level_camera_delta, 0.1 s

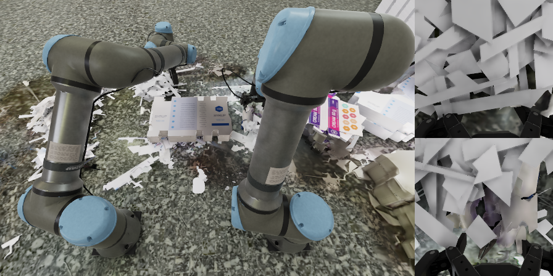R 236 723 680, 0 100 0, -100 0 -9, 88. L -191 741 900, 0 100 -1, -34 1 94, 88. Camera 744, 0 82 57, 100 0 0

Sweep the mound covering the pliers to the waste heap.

R504501490500503500500 L482497500501495500500
